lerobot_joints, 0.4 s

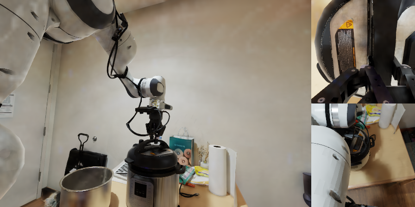R joints 3 12 -8 -105 4 115 19, 603 -41 337, -4 3 -100, 43 90 1, 30. Camera -31 -299 487, 92 38 8, 37 -93 4
{"j1.pos": 3.1, "j2.pos": 12.0, "j3.pos": -8.3, "j4.pos": -105.1, "j5.pos": 4.0, "j6.pos": 115.1, "j7.pos": 19.3, "grip.pos": 34}

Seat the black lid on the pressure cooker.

{"j1.pos": 3.6, "j2.pos": 11.4, "j3.pos": -8.4, "j4.pos": -104.8, "j5.pos": 2.4, "j6.pos": 116.4, "j7.pos": 21.4, "grip.pos": 0}
